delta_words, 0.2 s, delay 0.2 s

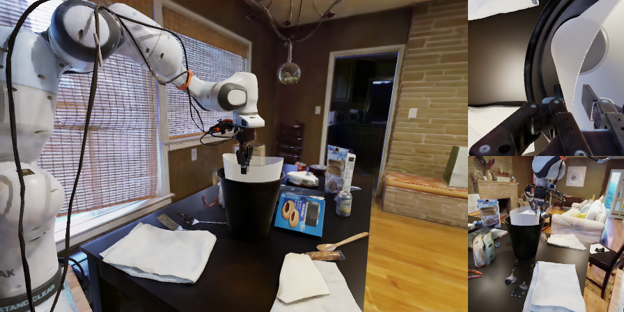R 45 232 834, 2 100 6, 36 -6 93, 26. Camera 538, 0 21 98, 100 -1 0

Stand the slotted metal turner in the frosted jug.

R right 3 up 1 away 7 tipright 1 open 3
